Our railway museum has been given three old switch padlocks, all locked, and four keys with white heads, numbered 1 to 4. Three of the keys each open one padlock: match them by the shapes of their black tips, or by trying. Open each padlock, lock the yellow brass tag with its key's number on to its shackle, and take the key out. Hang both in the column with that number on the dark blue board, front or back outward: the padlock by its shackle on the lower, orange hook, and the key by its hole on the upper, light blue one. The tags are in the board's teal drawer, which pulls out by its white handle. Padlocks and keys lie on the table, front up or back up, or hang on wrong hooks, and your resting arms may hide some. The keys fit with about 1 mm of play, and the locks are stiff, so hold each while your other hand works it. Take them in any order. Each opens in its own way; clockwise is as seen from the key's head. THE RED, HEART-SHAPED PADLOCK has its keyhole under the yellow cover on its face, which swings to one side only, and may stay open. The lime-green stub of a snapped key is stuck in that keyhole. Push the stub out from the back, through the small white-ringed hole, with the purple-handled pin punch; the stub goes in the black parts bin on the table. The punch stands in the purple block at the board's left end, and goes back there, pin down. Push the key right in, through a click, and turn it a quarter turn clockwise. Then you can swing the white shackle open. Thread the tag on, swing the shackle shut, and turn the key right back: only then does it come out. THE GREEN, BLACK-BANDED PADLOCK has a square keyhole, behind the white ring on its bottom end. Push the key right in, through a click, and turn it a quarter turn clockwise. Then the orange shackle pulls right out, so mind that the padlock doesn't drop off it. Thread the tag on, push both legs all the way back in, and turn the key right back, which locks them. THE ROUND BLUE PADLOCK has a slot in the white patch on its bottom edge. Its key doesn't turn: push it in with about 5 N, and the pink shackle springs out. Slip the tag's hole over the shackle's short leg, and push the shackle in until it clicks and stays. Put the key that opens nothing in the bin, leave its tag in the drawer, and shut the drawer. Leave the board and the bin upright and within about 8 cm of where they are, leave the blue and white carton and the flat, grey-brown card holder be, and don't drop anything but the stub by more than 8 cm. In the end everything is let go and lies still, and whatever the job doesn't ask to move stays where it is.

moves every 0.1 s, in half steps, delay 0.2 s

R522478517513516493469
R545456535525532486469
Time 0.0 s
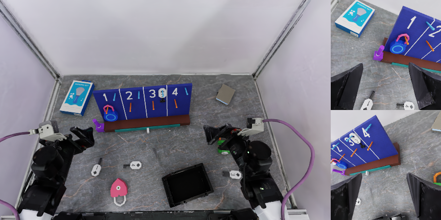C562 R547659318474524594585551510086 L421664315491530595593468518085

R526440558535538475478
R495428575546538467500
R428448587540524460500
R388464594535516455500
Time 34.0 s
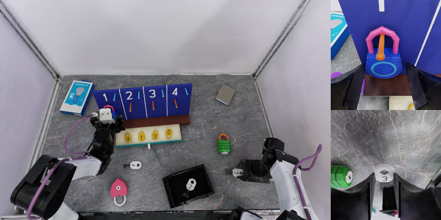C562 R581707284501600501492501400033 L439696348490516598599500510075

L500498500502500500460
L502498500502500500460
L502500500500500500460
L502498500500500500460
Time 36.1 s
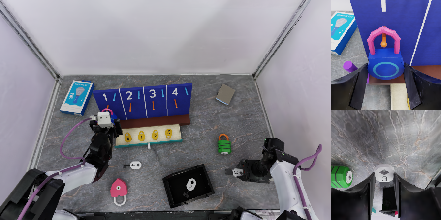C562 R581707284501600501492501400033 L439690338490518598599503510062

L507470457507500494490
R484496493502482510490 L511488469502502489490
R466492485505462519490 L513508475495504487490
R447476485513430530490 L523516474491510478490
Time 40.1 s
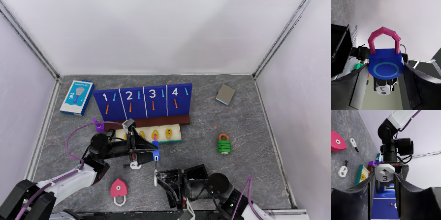C562 R492662271400506498494405529033 L494665295598502518498403524062

R501470494511494512490
R501476496508496508490
R501484498506496507490
R501492498
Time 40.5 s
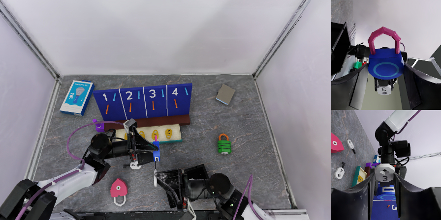C562 R492659271400502496497404526033 L494664295599501517497403524062

R502496500
hold
R500506500
R500508500
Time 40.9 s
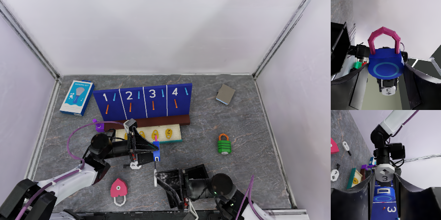C562 R492657271400500494499403524033 L494664295599501517497403524062

R500506502
R500506502
R500504502
hold
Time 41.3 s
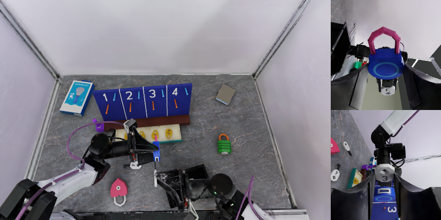C562 R493658271400500494499403524033 L494664295599501517497403524062

hold
hold
R503506505
R505508511
R507508515
R505506511
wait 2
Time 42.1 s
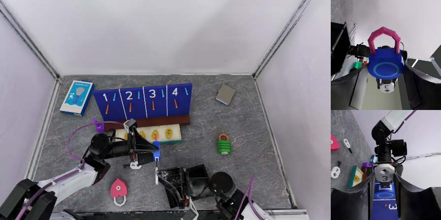C562 R494659273400501496498403525033 L494664295599501517497403524062

hold
hold
hold
hold
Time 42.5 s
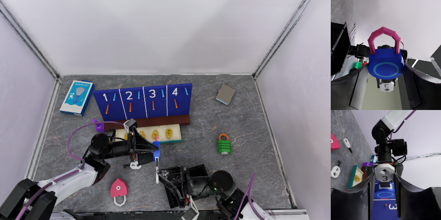C562 R494659273400501495498403525033 L494664295599501517497403524062

hold
hold
hold
hold
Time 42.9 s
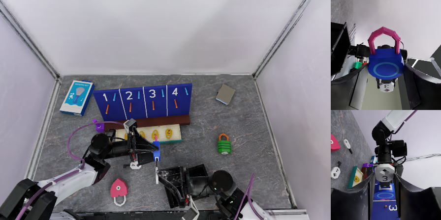C562 R494659273400500494498403524033 L494664295599501517497403524062

hold
R500502502
R501502506
R500504510
R499504513
R498502509
hold
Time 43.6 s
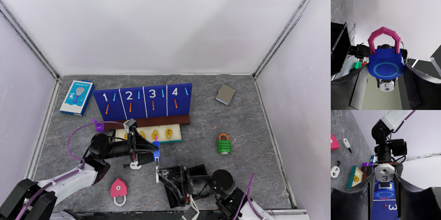C562 R494659274400500495499403524033 L494664295599501517497403524062

hold
hold
hold
R500502508
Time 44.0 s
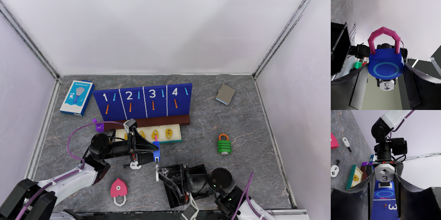C562 R494659275400500495499403524033 L494664295599501517497403524062

R500504516
R499504515
R497500515
R497500515
R498502517
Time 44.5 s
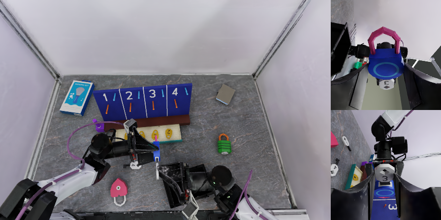C562 R494660277400500495499403524033 L494665295599502517498403524062

R496502519
R497502521
R497502521
R498502517
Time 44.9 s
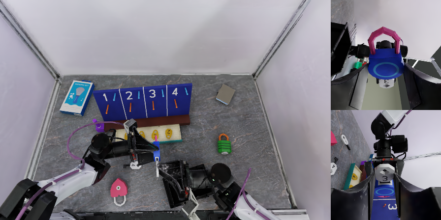C562 R494661279400499493499403523033 L494665295598502518498403524062

R495500513495504497490 L499498496
R495500513495504497490 L499498494
R495500513495504497490 L499498494
R495500513495504497490 L499498494
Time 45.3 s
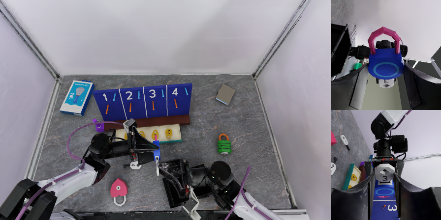C562 R494661279400499492499403522033 L494665296598502518497403524062

R496500511495504497490 L499498494
R496500511495504497490 L500498492
R498502509495504497490 L502498491
R500502508497504497490 L502498491
R499504506 L502500489
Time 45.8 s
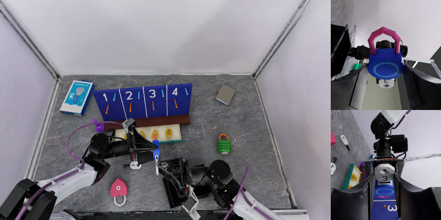C562 R493661280400500492499403523033 L494664296598502519497403524062

R499504506 L504500489
R501504506 L504500489
R501504506 L504500489
R501504506 L504500489
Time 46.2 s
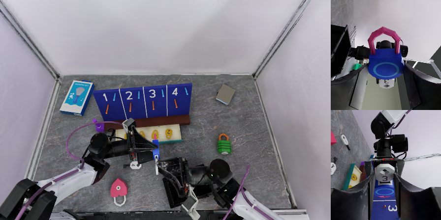C562 R493661280400500492498403524033 L494664297598502519497403524062

R501504506 L504500489
R501504506 L504500489
R501504506 L502500491
R501504506 L502500491
R501504506 L502500491
R501502504 L503500493
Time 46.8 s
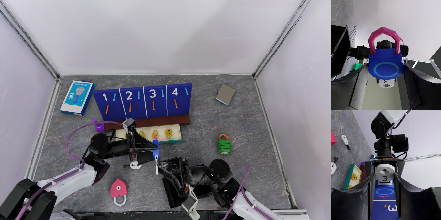C562 R493661280400500492498403524033 L494664296598502519497403524062

R501502504 L501500494
R501502506 L501500496
R499502506 L501500496
R499502506 L501500496
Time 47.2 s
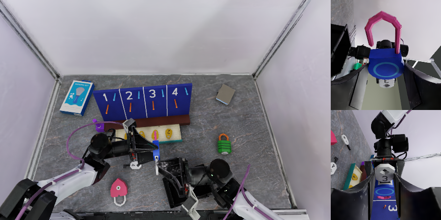C562 R493661280400501492498403524033 L494664296598502518497403524062

R499502506 L501500496
R499502506 L501500496
R499502506 L501500496
R499502506 L501500496
R499502506
R499502506
R498498499496504499490
R498494492491504498490 L501500496
R497494488491504498490
R497492488494504499490
R497494486
R494494485 L497500505
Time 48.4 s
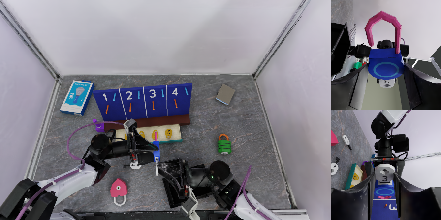C562 R493660279400502494497403526033 L494664295599501516497403524062

R496492482 L497502507
R497492478 L498502509
R497492480 L498502511499494502490
R500490475 L499502513499494502490
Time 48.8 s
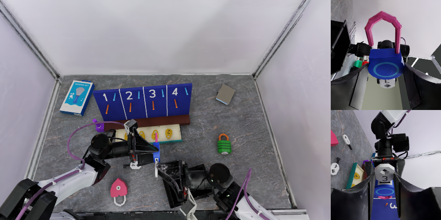C562 R493660278400503497497404527033 L494664294599501514497403524062

R501490471499492502490 L497502513499492502490
R502490473500492502490 L497502513499492502490
R500490475501492504490 L495502515499492502490
R499490480501492504490 L495502515499492502490
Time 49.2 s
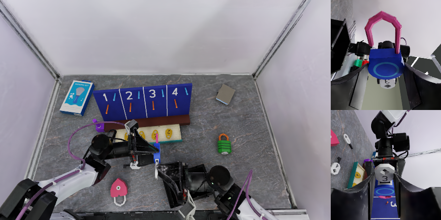C562 R493660277400504499496404528033 L495664293599501513498403524062

R499488480501490506490 L494500518500492502490
R499488480503490505490 L493498516500492500490
R499488480503490505490 L495500515500492500490
R499488480503490505490 L497500513500494500490
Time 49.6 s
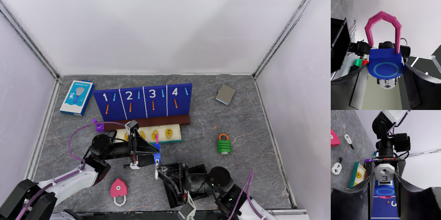C562 R493660276400504499496404528033 L495664293599502513498403525062

R500490482503490505490 L498500511
R500490484503492505490 L498500511
R499494486503492503490 L498500509
R498496490503494503490 L499500504
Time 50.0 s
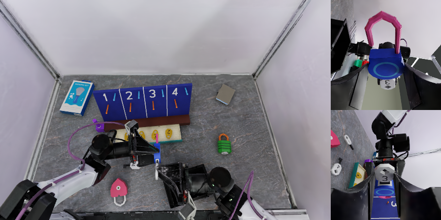C562 R493659276400503498497404529033 L495664294599502515498403524062

R498498492
R499500496
hold
hold
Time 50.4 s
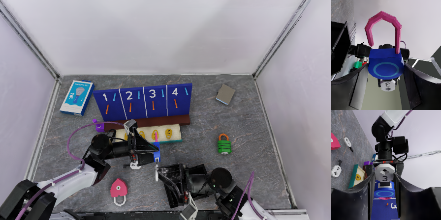C562 R493659275400502496497404528033 L495664294599502517498403524062

hold
hold
R501496485
R502492473
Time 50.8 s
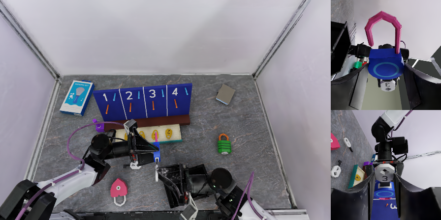C562 R493659275400502496498404527033 L494664295599502517498403524062

R504486454
R503482444
R505496468497506495490
R507518503491514490490
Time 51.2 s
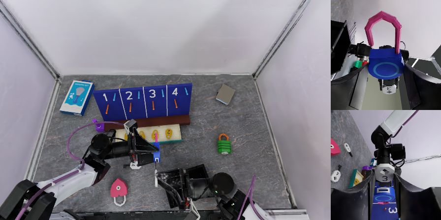C562 R493654266401497489500403524033 L494664294599502516498403524062

R509558529472522476490
R512588536455524463490
R536562557436542470490
R557528577423560479490
